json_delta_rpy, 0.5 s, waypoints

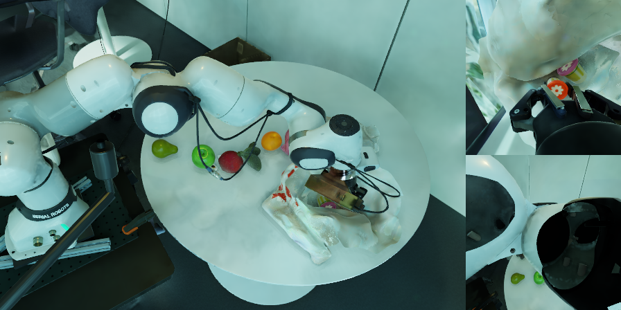R 758 -291 51, 22 -8 -97, -36 92 -15, 51. Camera 172 -672 999, 30 56 -77, 88 -47 0

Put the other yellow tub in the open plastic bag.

{"arm": {"position": {"x": -11.0, "y": 5.8, "z": 26.6}, "rotation": {"roll": -0.2, "pitch": 0.5, "yaw": -0.2}, "grip": 0.80}}
